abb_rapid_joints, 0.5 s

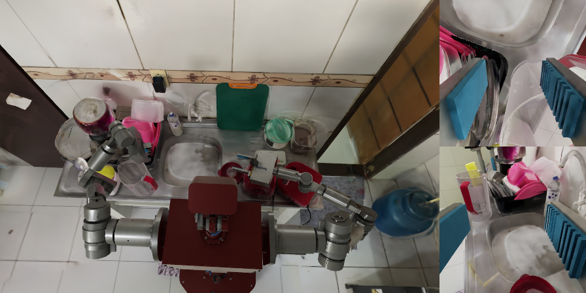R joints 134 -47 14 100 -37 15 -92, 357 -80 437, 30 93 -21, 95 -31 0, 59. L joints -125 -61 123 -113 -51 113 21, 406 359 379, 8 -12 -99, -94 -34 -4, 41. Camera -125 -25 1508, 46 2 -89, 4 -100 -1
T_ROB_R: MoveAbsJ [134.2,-46.8,13.8,100.0,-37.1,15.0,-91.7], vmax, fine, tool0;
T_ROB_R: g_MoveTo 59.1;
T_ROB_L: MoveAbsJ [-125.5,-61.2,123.2,-112.9,-50.9,113.3,21.2], vmax, fine, tool0;
T_ROB_L: g_MoveTo 41.0;

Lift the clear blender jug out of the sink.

T_ROB_R: MoveAbsJ [133.4,-46.9,14.2,99.8,-37.2,15.0,-92.4], vmax, fine, tool0;
T_ROB_R: g_MoveTo 59.8;
T_ROB_L: MoveAbsJ [-122.2,-46.5,107.1,-103.5,-69.4,110.0,57.0], vmax, fine, tool0;
T_ROB_L: g_MoveTo 39.7;
